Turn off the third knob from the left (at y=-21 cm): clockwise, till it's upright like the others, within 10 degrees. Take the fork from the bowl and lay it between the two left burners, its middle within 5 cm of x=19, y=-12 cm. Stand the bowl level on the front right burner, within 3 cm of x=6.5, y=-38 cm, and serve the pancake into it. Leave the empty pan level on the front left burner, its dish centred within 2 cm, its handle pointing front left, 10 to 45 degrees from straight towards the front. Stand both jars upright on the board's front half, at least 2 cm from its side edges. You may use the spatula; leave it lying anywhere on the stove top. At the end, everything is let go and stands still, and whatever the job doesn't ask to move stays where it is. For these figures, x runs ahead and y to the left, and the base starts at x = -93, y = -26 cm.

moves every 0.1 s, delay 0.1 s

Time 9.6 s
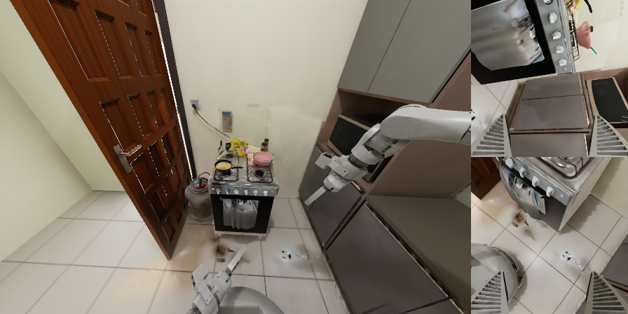C532 R595625361485596523582500557119e634529271 L510677324560522577526404508118e424597207 E500533

B521496504
B522496504
B522497504
B522497504
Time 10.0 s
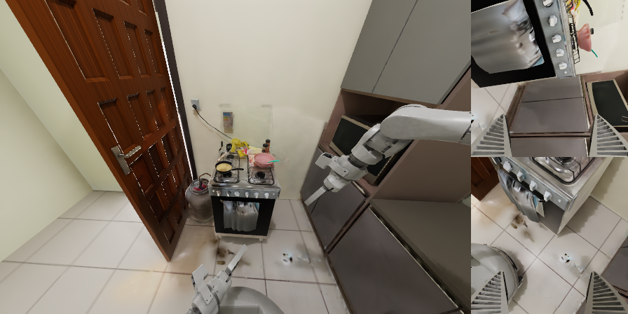C534 R591629364485596523583500555119e629533273 L506680327561522576526404508118e418601212 E500533

B522497504
B521497505
B521497505
B521497505
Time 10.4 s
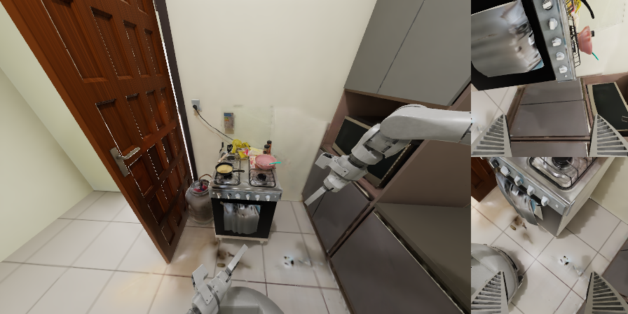C533 R590626361485596523582500557119e630531271 L506678323560522577525404508118e421599205 E500533

B521497504
B521497504
B521497504
B521497505
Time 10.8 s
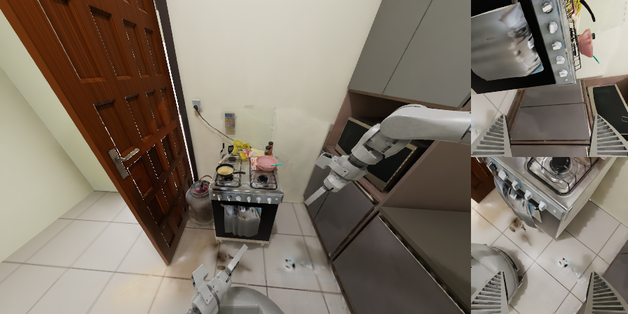C532 R593625363485596523582500557119e632529273 L508676326560522577525404508118e422597208 E500533

B522497505
B522497505
B522497504
B522497504
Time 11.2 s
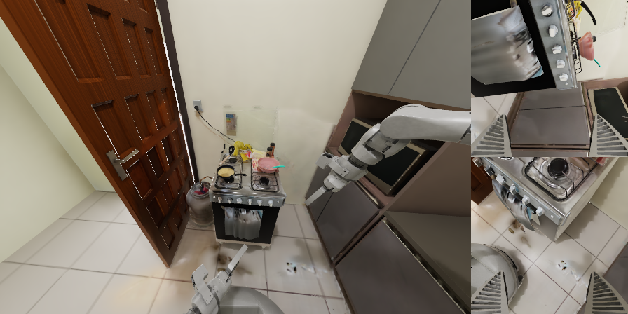C532 R593624361485596523583500556119e632528271 L508676324560522577526404508118e422597207 E500533

B521497504
B521497504
B521497505
B521497505
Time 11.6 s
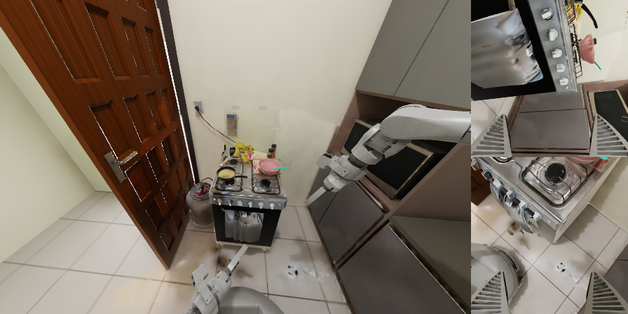C533 R593627360485596523583500556119e632531270 L508678323560522577526404508118e422599206 E500533

B521497505
B521497504
B521497504
B522497504
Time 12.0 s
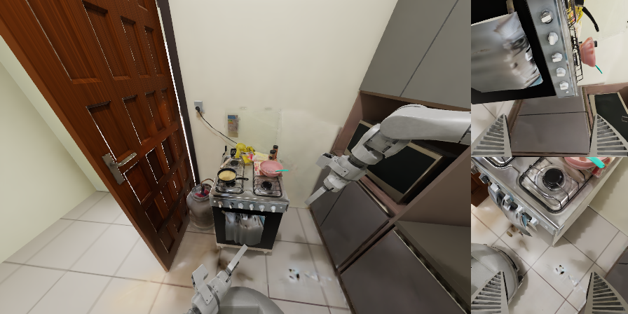C532 R592623362485596523583500556119e630527272 L507674326561522576526404508118e420595210 E500533

B522497504
B522497505
B521498505
B521498505
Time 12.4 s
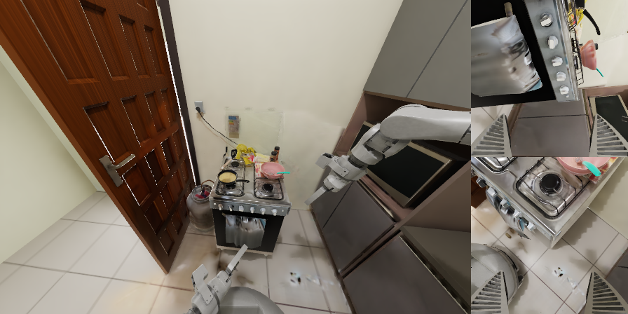C532 R593624362485596523582500557119e632528271 L509676324560522577526404508118e422596207 E500533

B521498504
B521498504
B522498504
B522498505
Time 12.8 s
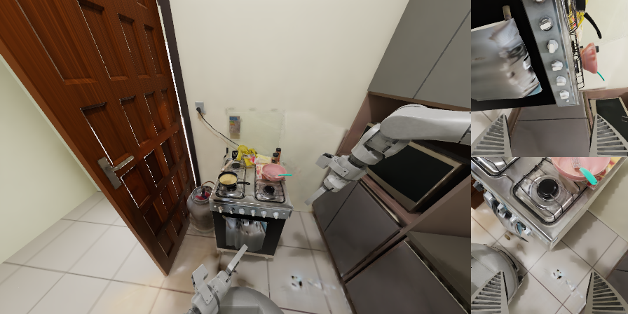C532 R594620365485596523583500556119e633524274 L510672327560522577526404508118e423592211 E500533

B522498505
B522499505
B521499504
B521499504
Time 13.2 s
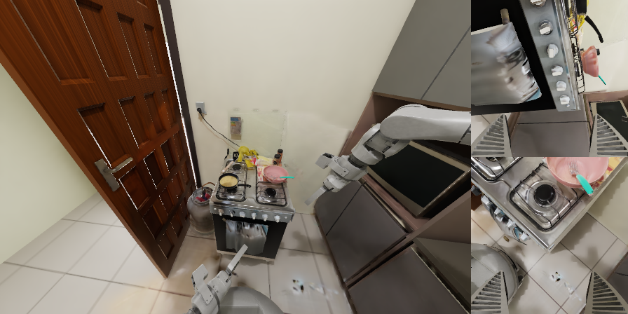C532 R593625360485596523583500556119e631529270 L508676323560522577526404508118e421597207 E500533

B521499504
B522499504
B522499505
B522499505
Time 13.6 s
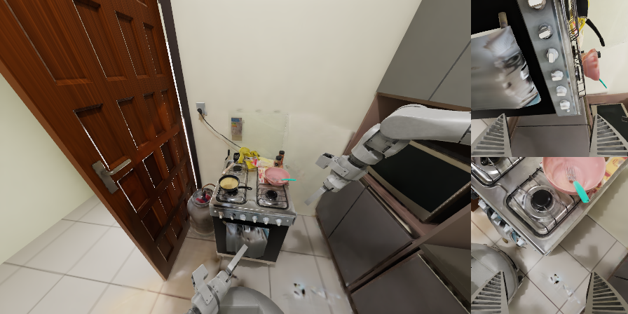C532 R591623362485596523583500556119e629527272 L506675325560522576526404508118e419596209 E500533

B522499504
B522500504
B522500504
B522500505
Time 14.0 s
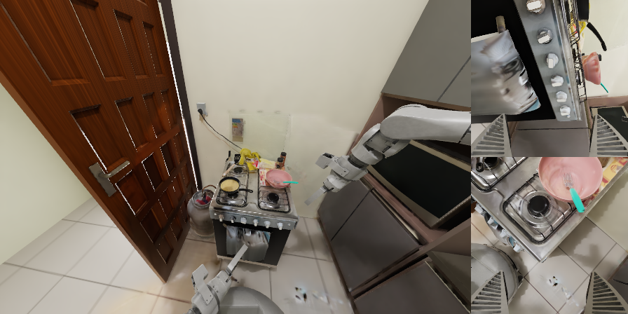C532 R593623362485596523583500556119e632527272 L509675325560522577526404508118e422596209 E500533

B521499505
B521499505
B521499504
B522499504
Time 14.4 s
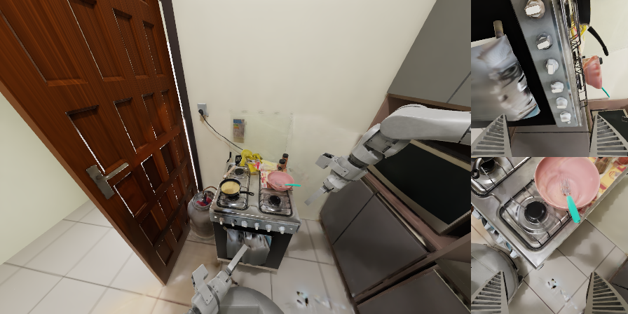C532 R592625364485596523582500557119e631529273 L508677326560522577526404508118e422597209 E500533

B522499504
B522499505
B522500505
B522500505
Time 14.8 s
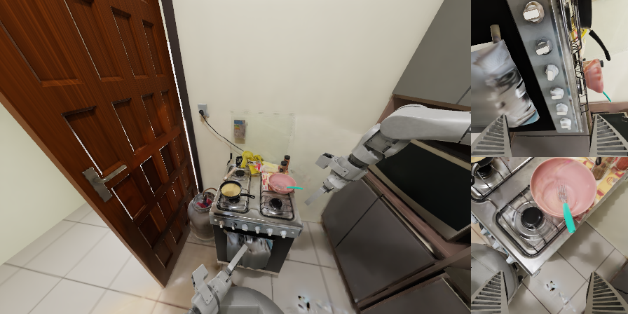C533 R596624361485596523583500556119e634528270 L511676324561522576526404508118e424597208 E500533

B522500504
B521499504
B521499504
B521499505
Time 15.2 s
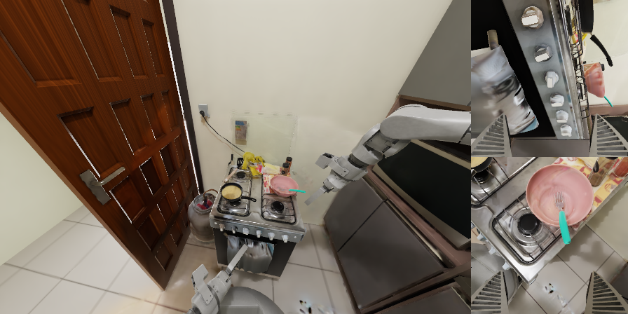C532 R596621362485596523583500556119e634525271 L511672325560522576526404508118e424593208 E500533

B522499505
B522499504
B522499504
B522499504
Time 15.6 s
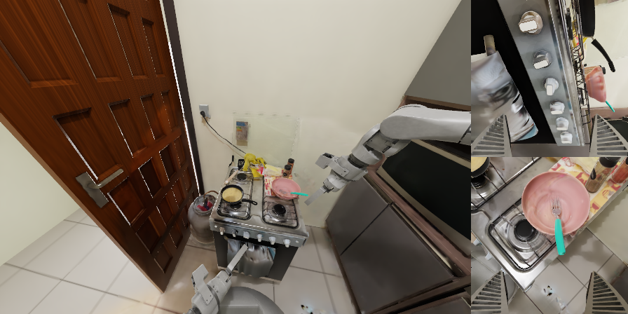C532 R592626357485596523583500556119e631530267 L508678320560522577526404508118e421599204 E500533

B522499505
B522500505
B522500505
B521500504
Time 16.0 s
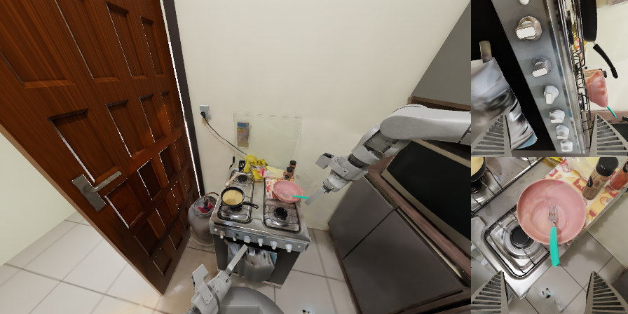C532 R594626363485596523582500557119e634530272 L510677325560522577525404508118e424598208 E500533

B516500503
B511500502
B507500501
hold
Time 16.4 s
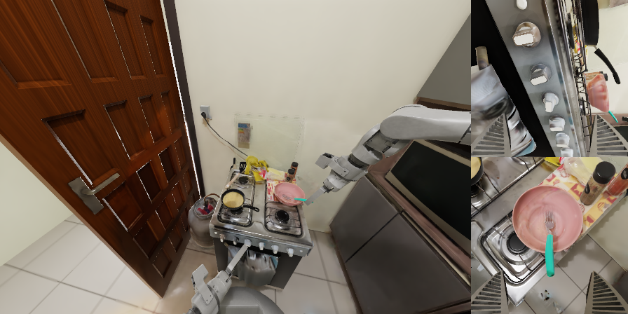C532 R592624362485596523583500556119e631528272 L508675325560522577526404508118e421596208 E500533

hold
hold
hold
hold
L504502505500500500460
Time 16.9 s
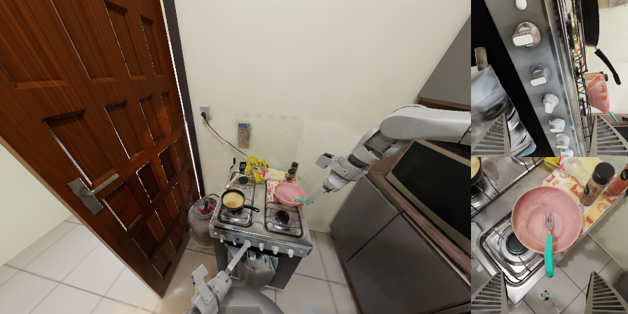C532 R592624362485596523583500556119e631528271 L508675325560522577526404508118e421596208 E500533

L507504510500500500460
L508503513500500500460
L508503513501500501461
L510503513501500501471
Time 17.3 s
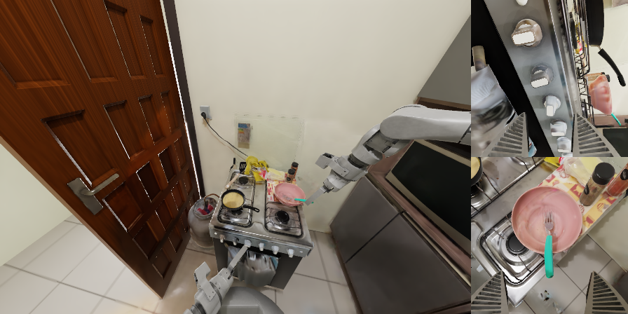C532 R592624362485596523583500556119e631528271 L510677327560522577525404508053e423598211 E500533

L509503514501499500495
L508502514
L509502514
L509501513
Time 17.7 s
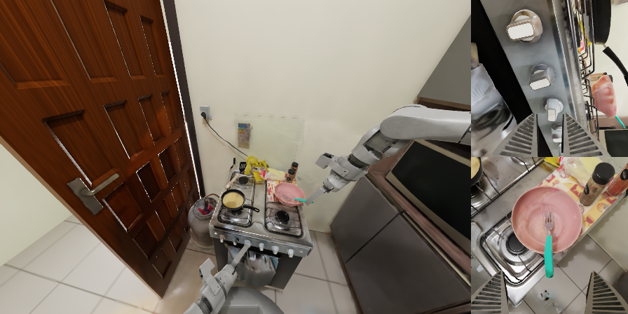C532 R592624362485596523583500556119e631528271 L513679332560522577525404508034e426600214 E500533

L507501510
L505501508
L503500505500500501479
L501499503500500501479
